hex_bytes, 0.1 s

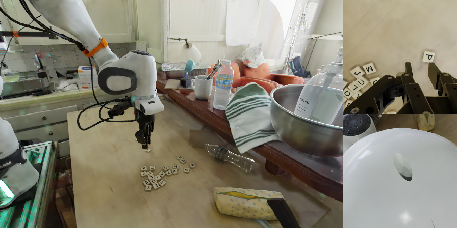R -92 419 564, 0 100 0, 24 0 97, 30. Camera 472, 1 45 89, 100 -1 0

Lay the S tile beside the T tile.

79471C8108037FE646A9A
